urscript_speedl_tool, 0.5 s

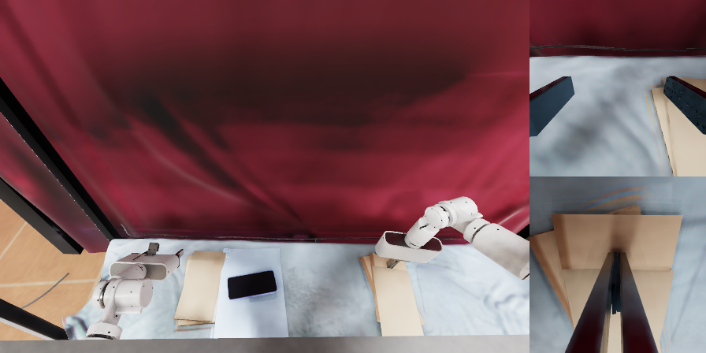R 430 841 411, 0 100 9, 99 1 -16, 0. L -349 794 435, 3 71 71, 100 0 -4, 94. Base. Camera 866, -1 70 71, 100 1 0

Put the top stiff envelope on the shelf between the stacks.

speedl(in_tool([-0.060, -0.001, -0.006, 0.01, 0.00, 0.00]), a=5) # right
rq_move(255) # right
speedl(in_tool([0.000, 0.000, 0.000, 0.00, 0.00, 0.00]), a=5) # left
rq_move(0) # left
set_base([0.000, 0.000, 0.000])
